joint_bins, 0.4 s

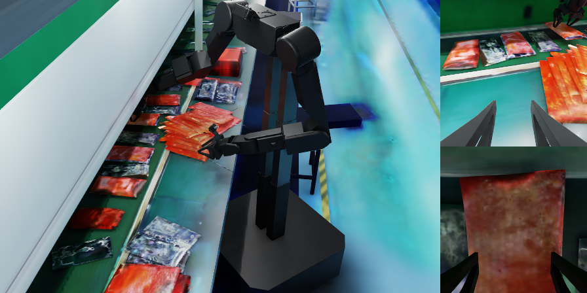R joints -6 37 -7 -50 -42 -9 50, 434 -601 49, 24 -19 -95, -64 -77 -1, 78. L joints -14 -9 -34 93 -6 -18 -7, 355 -65 134, 55 -75 -36, -81 -59 0, 41. Torso joints 0. Base. Camera 1147 1298 1225, -45 -69 -56, -84 54 0

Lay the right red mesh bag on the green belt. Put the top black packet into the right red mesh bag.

127 129 128 136 128 136 122 93 128 128 128 128 128 128 128 104 128 128 128 128
